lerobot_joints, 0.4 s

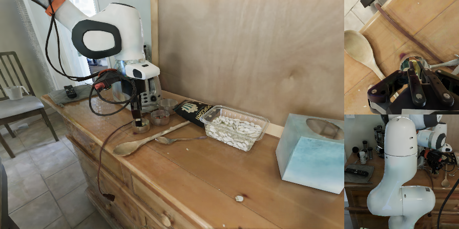R joints 16 12 -30 -129 7 138 14, 523 -130 33, -1 0 -100, 53 85 -1, 12. Camera 282 -590 339, 57 66 -48, 75 -66 -1
{"j1.pos": 15.7, "j2.pos": 11.6, "j3.pos": -29.6, "j4.pos": -128.6, "j5.pos": 6.8, "j6.pos": 138.3, "j7.pos": 14.3, "grip.pos": 14}

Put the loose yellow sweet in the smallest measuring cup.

{"j1.pos": 15.2, "j2.pos": 12.4, "j3.pos": -29.6, "j4.pos": -127.6, "j5.pos": 7.5, "j6.pos": 138.3, "j7.pos": 13.5, "grip.pos": 3}
